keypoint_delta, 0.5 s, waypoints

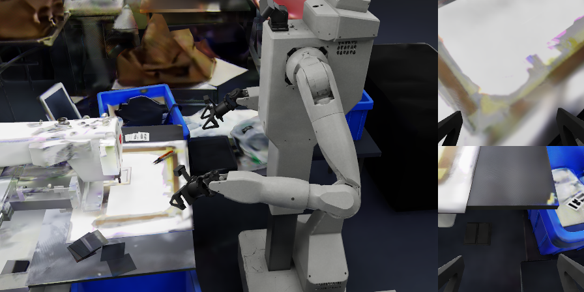R -74 1117 1835, -79 61 -9, -11 0 99, 89. L -150 1099 1272, -64 65 41, 54 0 84, 89. Base. Head -8 55. Camera 1540, 0 56 83, 100 0 0

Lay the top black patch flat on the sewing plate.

R500500500500500500500500500 L372470433623545480546536565 E500501
